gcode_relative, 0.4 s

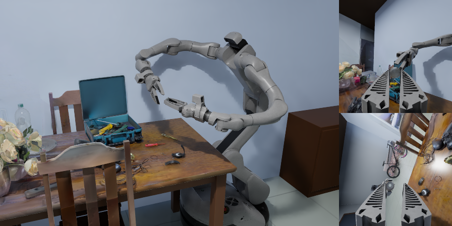R 558 132 347, -4 92 -40, 28 -37 -89, 60. L 527 192 342, 59 -79 15, -80 -59 -1, 38. Camera 1073 1679 850, -33 -88 -34, -94 35 0

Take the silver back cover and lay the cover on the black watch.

T1 G91 G1 X17.5 Y-36.3 Z-21.0 A-9.5 B-4.7 C3.5 S61.2
T2 G91 G1 X-7.2 Y11.1 Z-16.4 A7.4 B8.4 C2.2 S31.8
